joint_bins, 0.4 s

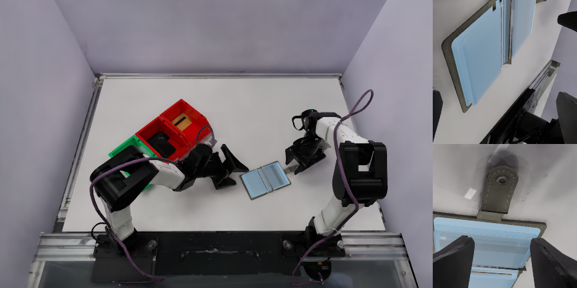R joints 0 99 64 -57 1 58, 270 -273 47, -3 -1 -100, -84 -54 3, 40. L joints -47 105 39 34 20 -80, 233 -69 55, 30 -82 -49, 20 -45 87, 86. Camera -166 12 948, 51 0 -86, 0 -100 0

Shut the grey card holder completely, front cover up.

118 129 126 131 125 137 119 128 128 128 128 128 128 254
